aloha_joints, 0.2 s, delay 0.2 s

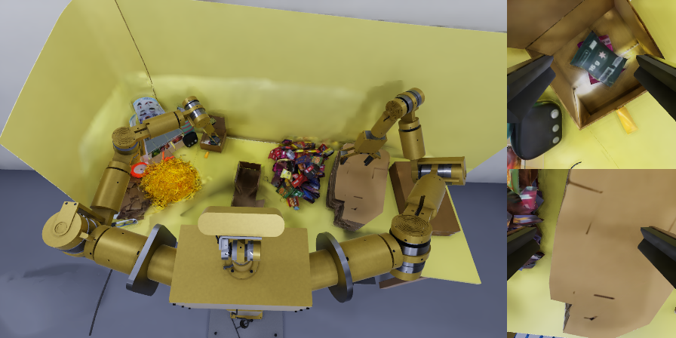R joints -34 37 75 -96 67 134 35, 442 -451 165, 4 3 -100, 1 -100 -3, 91. L joints -2 78 16 -51 -89 67 -11, 647 194 54, 29 -8 -95, -69 -70 -15, 76. Camera -174 -20 1198, 49 0 -87, 2 -100 1
[-0.030, 1.368, 0.285, -0.883, -1.555, 1.161, -0.190, 0.83, -0.588, 0.651, 1.311, -1.682, 1.163, 2.340, 0.607, 1.00]

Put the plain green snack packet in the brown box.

[-0.075, 1.350, 0.273, -0.929, -1.561, 1.199, -0.212, 0.69, -0.588, 0.651, 1.311, -1.682, 1.163, 2.340, 0.607, 1.00]
